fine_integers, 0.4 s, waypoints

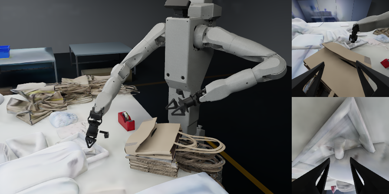R 722 -240 75, 16 -18 -97, 76 65 1, 54. L 436 164 315, 78 -53 -32, -56 -83 -1, 85. Base. Head 0 52. Camera 1723 1008 960, -73 -59 -34, -62 78 0
72227,-24006,7469,12159,26441,-1419,5392,43622,16421,31514,22053,-6939,15890,8483,0,0,0,9,9085

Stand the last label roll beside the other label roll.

71861,-24349,2174,12236,26471,-1531,5364,43623,16423,31515,22069,-6938,15888,8534,0,0,-6,0,9076
